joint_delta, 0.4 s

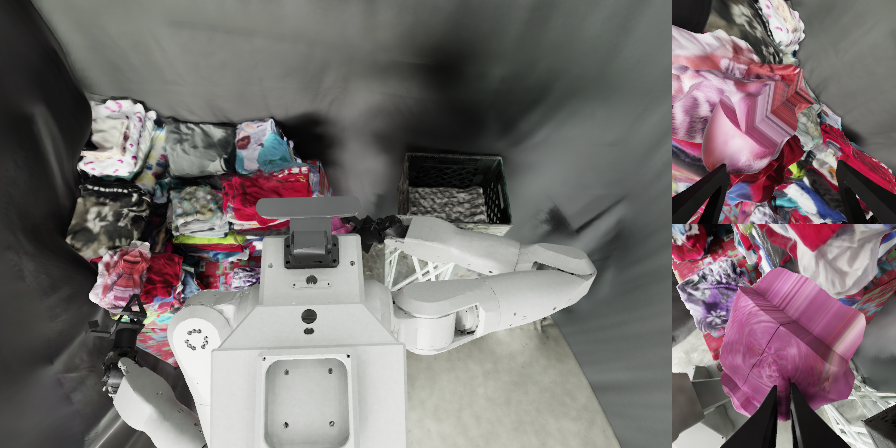R joints -46 -72 77 138 -66 -43 -9, 355 -106 408, 30 53 -79, 87 -50 -1, 9. L joints -50 -8 58 -122 72 35 29, 161 565 399, 98 13 -18, 22 -61 76, 79. Camera -185 -30 1525, 47 -2 -88, -4 -100 0

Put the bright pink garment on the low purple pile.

R510727541459457405341491 L500500500500500500500501
